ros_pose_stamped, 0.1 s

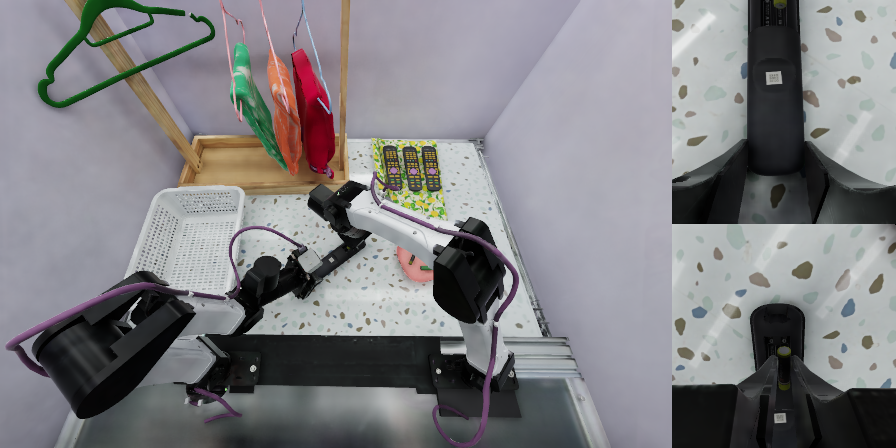R 324 -32 58, 30 -37 -88, -79 -62 -1, 9. L 238 86 19, 54 -71 -45, -79 -61 1, 47. Camera 29 26 703, 47 0 -88, 1 -100 0
right_pose: {position: {x: 0.3245, y: -0.0317, z: 0.0583}, orientation: {x: 0.870, y: -0.426, z: 0.224, w: 0.103}}
right_gripper: {position: 0.0093}
left_pose: {position: {x: 0.2381, y: 0.0856, z: 0.0188}, orientation: {x: 0.765, y: -0.376, z: 0.468, w: 0.234}}
left_gripper: {position: 0.0465}

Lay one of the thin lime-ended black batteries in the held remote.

right_pose: {position: {x: 0.3334, y: -0.0241, z: 0.0634}, orientation: {x: 0.863, y: -0.430, z: 0.250, w: 0.091}}
right_gripper: {position: 0.0000}
left_gripper: {position: 0.0005}
